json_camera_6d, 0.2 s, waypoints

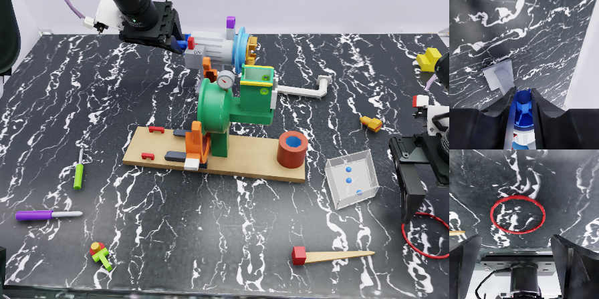R 314 91 494, 2 67 74, 100 3 -5, 90. L -106 -221 709, 12 22 97, 17 -97 20, 19. Camera 483, -2 -67 -74
{"right": {"position": [0.314, 0.091, 0.494], "rotation": [0.057, -0.743, 0.667, 0.998, 0.028, -0.054], "gripper": 0.090}, "left": {"position": [-0.106, -0.221, 0.709], "rotation": [-0.978, -0.136, 0.156, 0.166, -0.966, 0.198], "gripper": 0.019}}

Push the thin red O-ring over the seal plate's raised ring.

{"right": {"position": [0.314, 0.104, 0.505], "rotation": [0.057, -0.737, 0.673, 0.998, 0.034, -0.048], "gripper": 0.090}, "left": {"position": [-0.105, -0.222, 0.709], "rotation": [-0.979, -0.138, 0.153, 0.166, -0.967, 0.191], "gripper": 0.000}}
